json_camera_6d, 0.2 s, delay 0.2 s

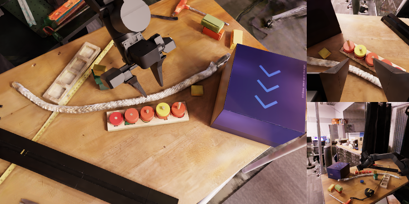R -4 -35 563, 42 80 42, -78 56 -29, 46. Camera 578, 1 -44 -90
{"arm": {"position": [-0.004, -0.035, 0.563], "rotation": [0.466, 0.203, -0.861, -0.777, 0.560, -0.288], "gripper": 0.046}}

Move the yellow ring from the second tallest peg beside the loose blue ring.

{"arm": {"position": [0.014, -0.007, 0.567], "rotation": [0.465, 0.203, -0.862, -0.776, 0.562, -0.287], "gripper": 0.048}}
